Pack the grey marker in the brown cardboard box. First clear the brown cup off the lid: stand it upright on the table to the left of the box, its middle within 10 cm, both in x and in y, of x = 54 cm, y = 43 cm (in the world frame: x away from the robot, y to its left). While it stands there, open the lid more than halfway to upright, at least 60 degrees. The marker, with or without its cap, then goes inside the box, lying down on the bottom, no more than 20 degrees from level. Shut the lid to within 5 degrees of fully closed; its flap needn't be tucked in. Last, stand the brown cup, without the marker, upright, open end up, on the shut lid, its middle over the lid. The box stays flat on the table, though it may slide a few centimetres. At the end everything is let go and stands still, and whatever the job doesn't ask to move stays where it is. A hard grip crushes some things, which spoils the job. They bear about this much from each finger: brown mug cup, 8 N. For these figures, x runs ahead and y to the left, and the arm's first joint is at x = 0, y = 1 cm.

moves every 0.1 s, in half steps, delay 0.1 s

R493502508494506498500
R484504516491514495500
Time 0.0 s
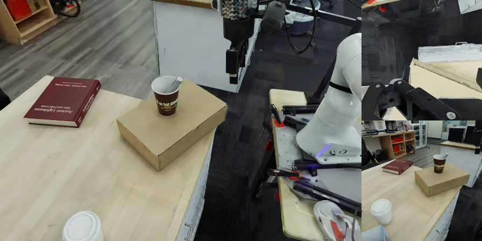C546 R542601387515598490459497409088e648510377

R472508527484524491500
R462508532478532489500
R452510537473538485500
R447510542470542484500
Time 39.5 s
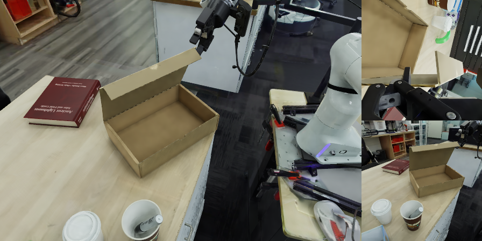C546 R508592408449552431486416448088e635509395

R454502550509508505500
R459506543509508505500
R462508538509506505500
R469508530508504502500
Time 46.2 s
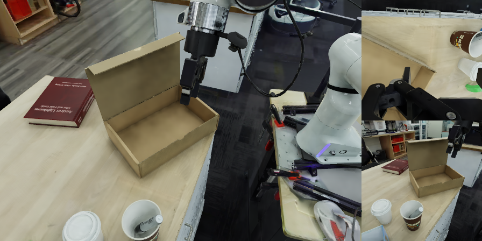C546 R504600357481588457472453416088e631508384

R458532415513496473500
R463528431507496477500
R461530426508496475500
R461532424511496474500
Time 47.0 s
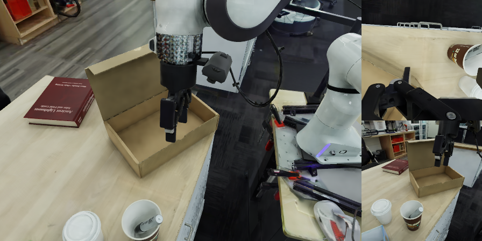C546 R498605336499595468471469409088e612509379

R459536411514496471500
R465532426510498476500
R462534423512496477500
R463538421512496475500
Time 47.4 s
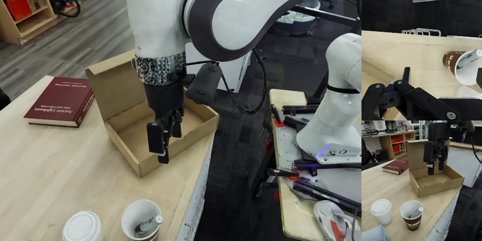C546 R494607325508596474471478407088e601512375

R462538410515496473500
R465534426512498477500
R465536428511498478500
R467536433511498478500
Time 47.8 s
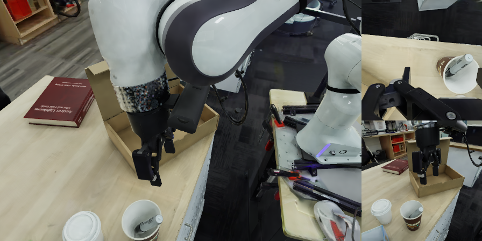C546 R491610315517597481472486405088e590518370

R468534435511496478500
R472532436511496480500
R476530450507498483500
R480528458507500485500
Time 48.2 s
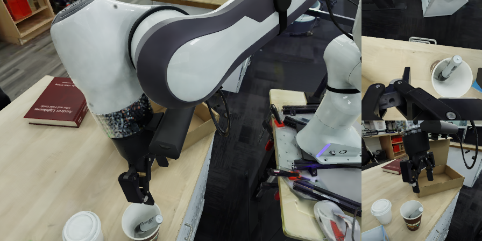C546 R488612307524596486474492404088e581524365

R484526465507500485500
R488524467506500487500
R488526467506500487500
R490526467506500487500
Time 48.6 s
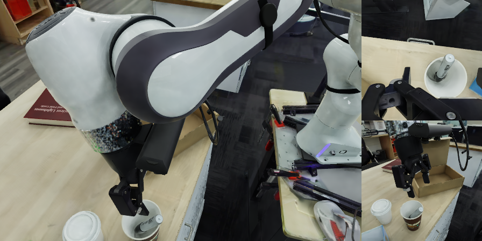C546 R486613304527596488475495403088e575529362

R492528468506500487500
R492528468506500489500
R494526473504500489500
R497524478503500490500
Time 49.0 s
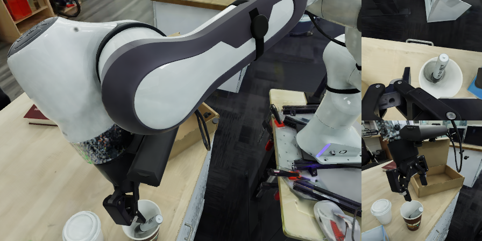C546 R485614301530595490475498403088e572533360

R499524485502500492500
R500522487502502492500
R504522489502502492500
R506520489502502492500
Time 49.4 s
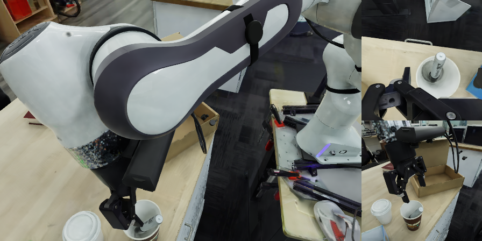C546 R484614300531595491475498403088e570535359

R504520489502500494500
R501516490
R500508494
hold
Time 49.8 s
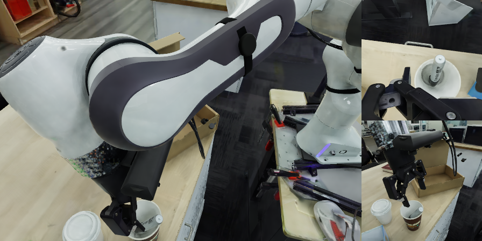C546 R485617298533594492475500403088e569538358

R499494502
R501494503
R501496503
R503498503
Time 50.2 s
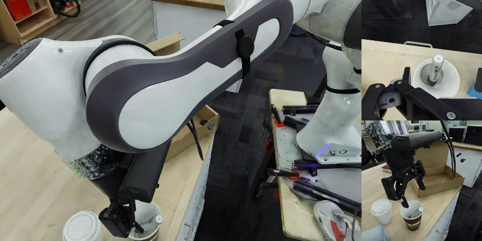C546 R484617298533594492475500403088e568539357

R503500503
R503500503
R503500503
R503500503
R503500503
R503500503
R503500503
R504498501
R504498501
R504498501
R504498501
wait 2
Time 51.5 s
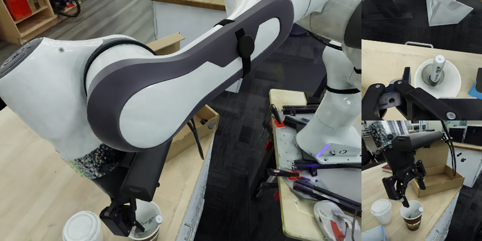C546 R485617299533594492475501403088e568538357

hold
hold
hold
R497502497
R499510496499500502460
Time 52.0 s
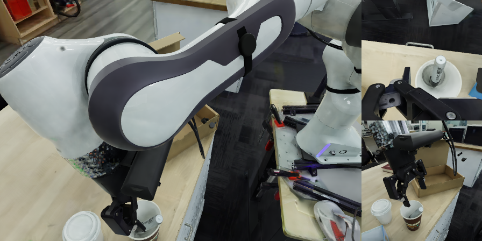C546 R485617299534594492475501403088e569538358

R502520494499500502460
R506534494499500502460
R511542493499500502468
R511532493499500502479
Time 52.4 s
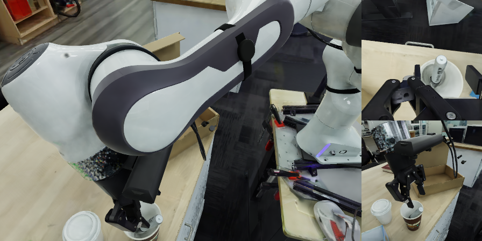C546 R485620299533594492474501403059e569538358

R513528492499500502489
R511522491
R511520491
R509518492
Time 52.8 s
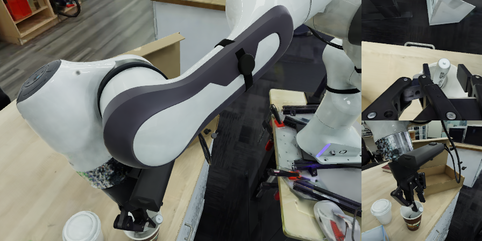C546 R487625298533594492474501403043e569537357

R507512492
R505512491
R505512491
R505514491
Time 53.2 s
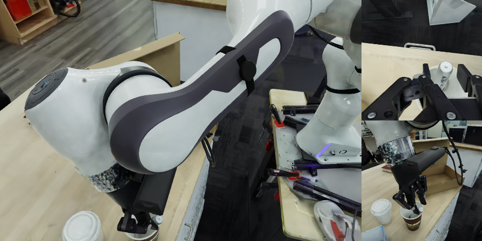C546 R488627298533594492474501403043e570537357

R505514491499500504500
R502508492
R502504492
R502498492
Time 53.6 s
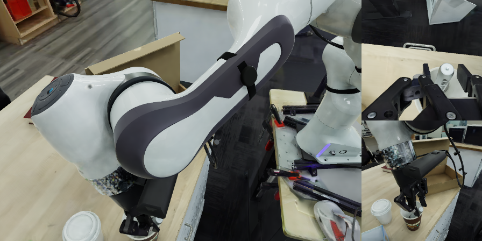C546 R488629298532594492474501404043e570536357

R500498494
R501498492
R501498492
R500500494
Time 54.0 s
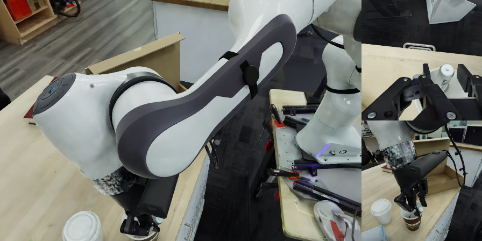C546 R488629298532595492473500404043e571536357

R499500496
hold
hold
hold
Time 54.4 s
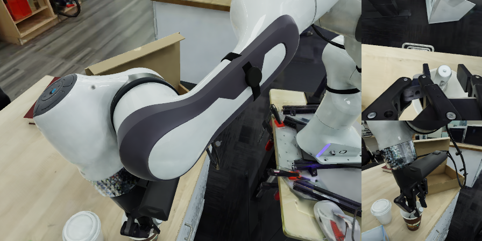C546 R488629297531595492474500404043e571536357

R500500500498500499460
R500500500498500499460
R500500500500498500461
R500500500500498500472
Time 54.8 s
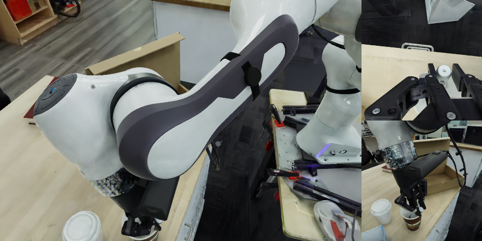C546 R488629297531595491473500404025e571536357

R500500500500498500480
R500500500500500500480
R500500500500500500480
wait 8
R511478497
R521456494
R536426493
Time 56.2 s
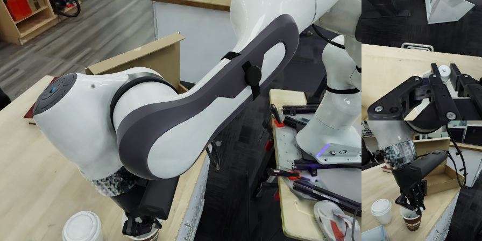C546 R488628297531595491474499403020e572535357

R549400491
R556384497501498503490
R556378503502498507490
R545396529505498512490
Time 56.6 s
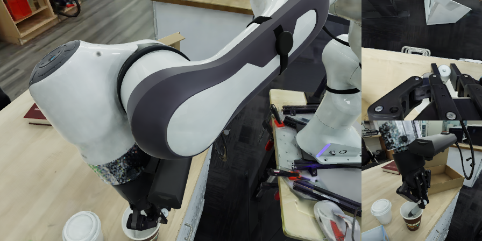C546 R492615295529595491477498403020e577529359

R535418553505496516490
R521458585508494520490
R507490603509492524490
R500510605507490523490
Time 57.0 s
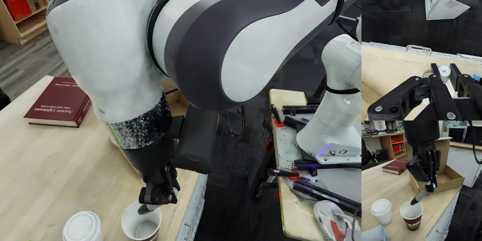C546 R496602301521597491479496402020e587521363

R497520606507490523490
R495522606505488523490
R495522608505488523490
R498514584505490518490
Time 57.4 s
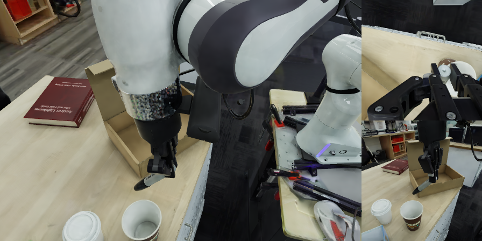C546 R495605315511599493483495402020e595515368

R496512583506490519490
R494512584506490521490
R491514594507490523490
R493510580506490519490
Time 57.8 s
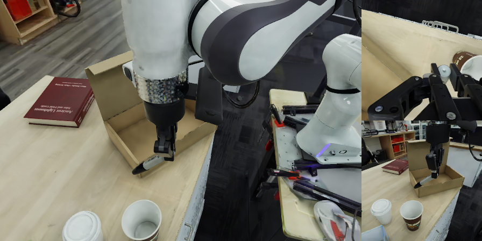C546 R494608327503600494487494401020e601512372

R492510582506490519490
R490510583506490521490
R487512592505488523490
R490508577505490518490
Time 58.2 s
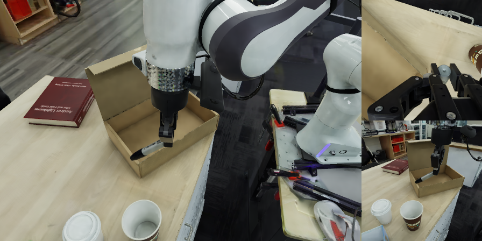C546 R493611339494600495491494401020e606510376

R491508581505490518490
R488508582506488521490
R485510592507488523490
R489506574506490519490
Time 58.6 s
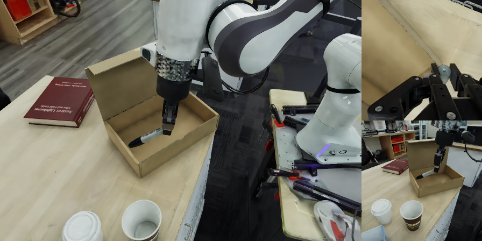C546 R491615351486599495495494400020e610509379

R488506576506490519490
R485506579506488519490
R484510589506488521490
R485506571507490517490
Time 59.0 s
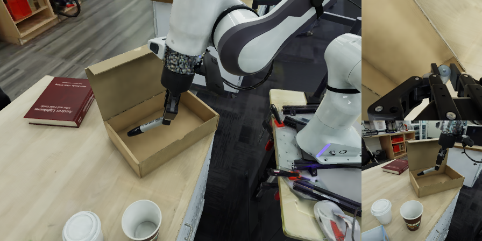C546 R490618363477597495499495400020e613509381

R486512569505490518490
R484518568505488518490
R484522568505488518490
R485542560503490518490
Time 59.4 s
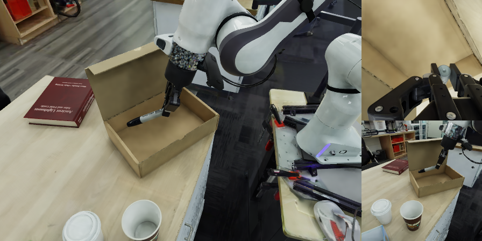C546 R489621374469595496504497400020e614508383

R483560547503490518490
R481560532503492516490
R479574520505492512490
R476582509503492511490
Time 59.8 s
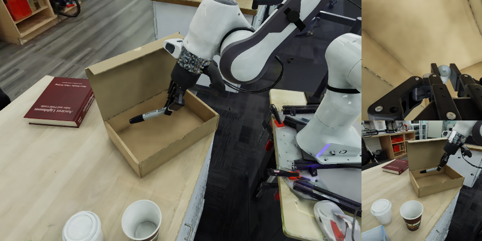C546 R490630382461592495507498400020e611509383

R472576501503492509490
R471574499504494508490
R470568495506494506490
R467558491504494506490
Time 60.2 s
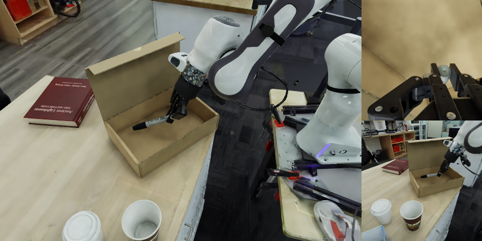C546 R491641384458590494509498400020e603511380

R463540492503494505490
R458532493501494504490
R456526494501496504490
R458522493501496504490
